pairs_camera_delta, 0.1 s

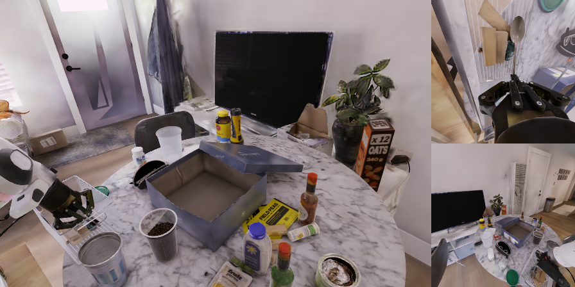R -366 233 702, 46 69 56, 48 -73 50, 7. Camera 578, -7 -88 -47

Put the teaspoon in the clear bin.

position x=-12 y=-12 z=+26 rotation rx=+3.9 ry=-2.1 rz=-0.1 grip=-7
